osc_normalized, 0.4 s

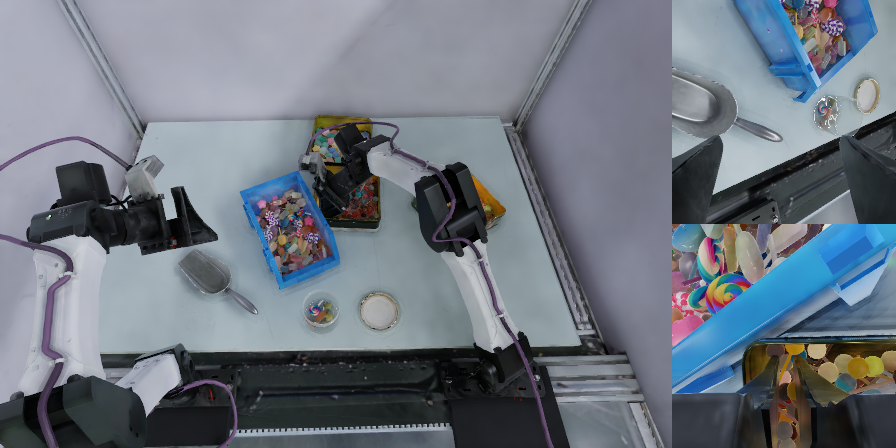R 398 34 33, -17 74 -65, 93 -10 -36, 10. L 232 267 224, 55 -50 -67, -15 -85 50, 84. Camera -142 16 859, 53 -2 -85, -3 -100 1

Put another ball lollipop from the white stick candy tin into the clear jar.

[0.000, 0.000, 0.000, 0.000, 0.010, -0.013, 1.00, 0.000, 0.000, 0.000, 0.000, 0.000, 0.000, -1.00]
